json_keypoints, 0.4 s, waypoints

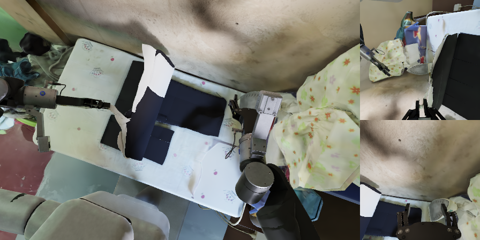R 470 -219 395, 81 13 -57, 14 -99 -2, 70. L 331 180 328, 28 -89 -36, 0 37 -93, 9. Camera 245 -93 1052, 17 6 -98, 34 -94 0
{"right": {"points": [371.9, -234.7, 462.7, 463.2, -174.5, 395.7, 476.1, -264.0, 394.0]}, "left": {"points": [297.3, 287.1, 370.9, 330.7, 185.8, 314.1, 330.7, 174.8, 341.4]}}

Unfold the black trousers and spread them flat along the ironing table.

{"left": {"points": [295.3, 340.6, 359.8, 329.7, 234.8, 313.8, 329.8, 228.4, 332.8]}}
